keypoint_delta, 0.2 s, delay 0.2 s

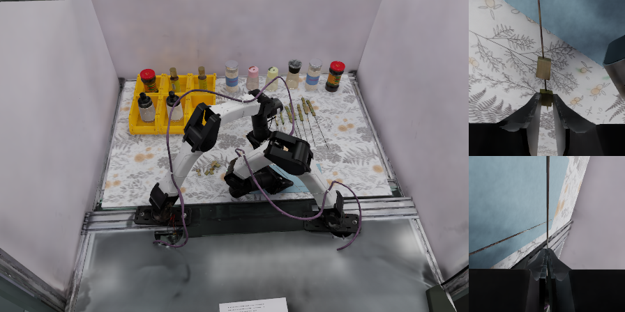R 204 1109 723, 75 43 50, 35 -90 25, 1. L 94 1095 874, 15 96 -22, -80 -1 -60, 13. Camera 1155, 0 79 61, 100 0 0

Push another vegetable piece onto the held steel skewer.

R500500500502496501498504499 L519500478500500505495499496
